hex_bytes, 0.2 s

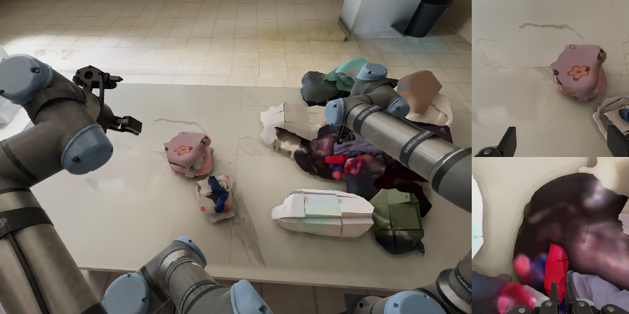R 412 732 654, 0 100 0, -2 0 100, 11. L -318 478 468, 1 87 49, 100 2 -7, 88. Camera 905, -1 79 62, 100 1 0

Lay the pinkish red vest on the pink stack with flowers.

7F97F58F67F77FF808699800800800800800800000
